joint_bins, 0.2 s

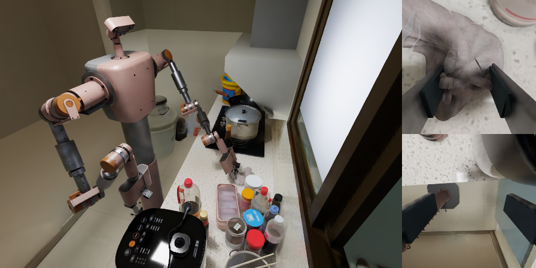R joints 115 -75 -80 -118 18 143 -2, 306 -408 194, 2 2 -100, 1 -100 -2, 78. L joints -123 -104 151 -49 2 61 -58, 631 54 22, 48 -5 -88, -9 -100 1, 42. Camera 718 -812 907, -28 78 -56, 94 34 0

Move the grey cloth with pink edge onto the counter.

128 128 128 128 128 128 128 255 128 132 129 108 126 145 129 0
